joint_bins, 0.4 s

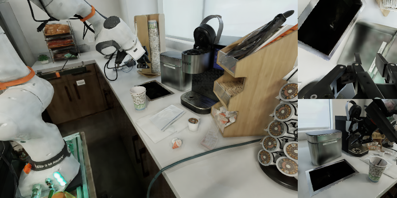R joints -19 -5 52 -138 62 178 20, 550 274 215, 58 36 -73, 51 52 68, 32. Camera 189 -540 487, 34 80 -49, 90 -44 -9

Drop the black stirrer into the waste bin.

93 84 144 123 84 63 213 57
